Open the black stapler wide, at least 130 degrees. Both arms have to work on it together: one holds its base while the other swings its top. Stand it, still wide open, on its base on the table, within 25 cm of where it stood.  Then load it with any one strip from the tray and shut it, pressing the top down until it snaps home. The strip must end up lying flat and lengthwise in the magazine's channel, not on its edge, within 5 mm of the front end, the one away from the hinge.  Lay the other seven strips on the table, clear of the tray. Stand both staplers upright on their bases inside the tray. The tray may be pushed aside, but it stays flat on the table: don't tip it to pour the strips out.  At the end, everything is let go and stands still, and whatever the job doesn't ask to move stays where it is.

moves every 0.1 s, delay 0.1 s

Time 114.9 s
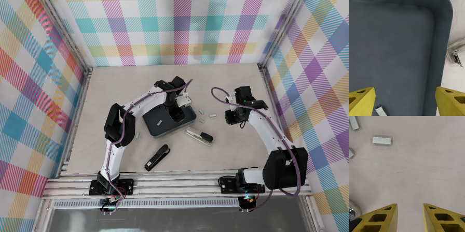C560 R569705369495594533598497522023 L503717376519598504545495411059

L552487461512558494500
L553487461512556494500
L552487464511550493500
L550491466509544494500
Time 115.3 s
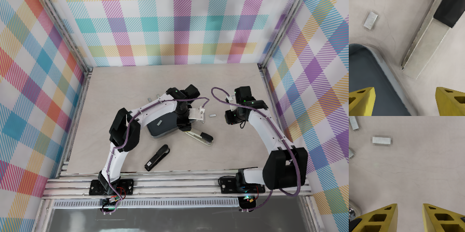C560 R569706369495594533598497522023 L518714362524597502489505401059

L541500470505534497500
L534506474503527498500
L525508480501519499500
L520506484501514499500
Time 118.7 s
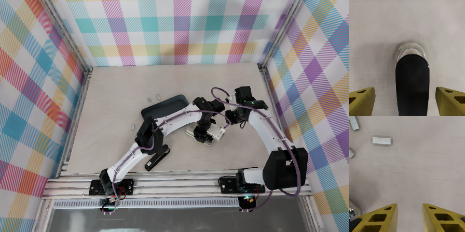C560 R569705369495594533598497522023 L538724349517598490447501415059

L492504500500498504500
L493504500500499503500
L495502501
L498499501
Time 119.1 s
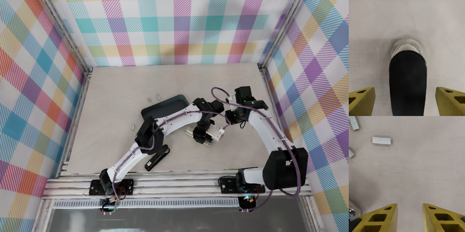C560 R569705369495594533598497522023 L536726349514599490449498414059

L499497501
L500497500
L500497500
L500497500
L500497500
L501496501
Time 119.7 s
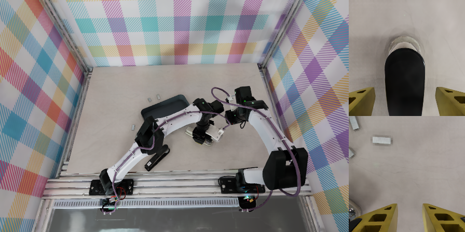C560 R569705369495594533598497522023 L536727349513599490449498414059

L502496501
L502495501
L502495501
L502496501500500499460
L502496501500500499460
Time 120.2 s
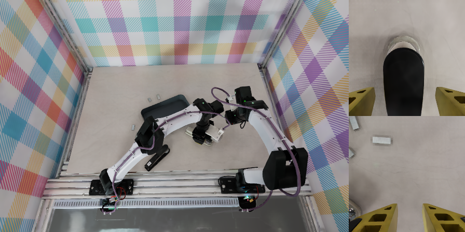C560 R569705369495594533598497522023 L536727349513599490449497414040

L502495501500500499474
L503495501501500499489
L503495501501500499489
L503497501501500499489
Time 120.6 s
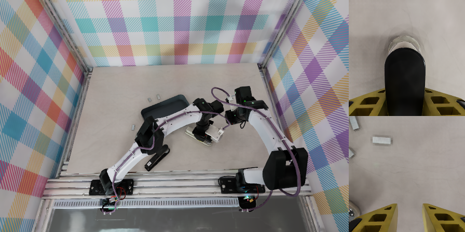C560 R569705369495594533598497522023 L536726348512599490449497414026

L501490501501500498490
L501484501501500497490
L501469501505500491490
L503455501508500485490
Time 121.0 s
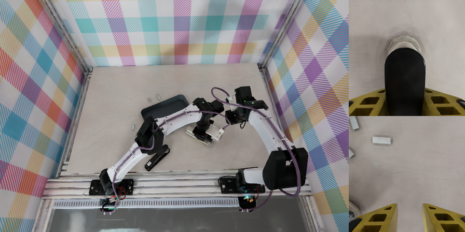C560 R569705369495594533598497522023 L536726349513599490449498414026

L503434502509497482490
L510416507511493479490
L503421523509486481490
L488435535505479486490
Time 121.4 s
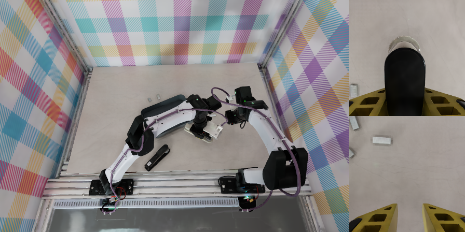C560 R569705369495594533598497522023 L533711347522597495451507413026

L471458549502473491490
L459474556500469494490
L454482555499467495490
L455486551500467495490
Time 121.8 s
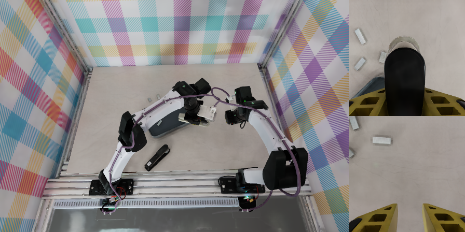C560 R569705369495594533598497522023 L525701363528596504476511403026

L458487550501467494490
L461486553503467493490
L462484557505468492490
L462484560506469492490
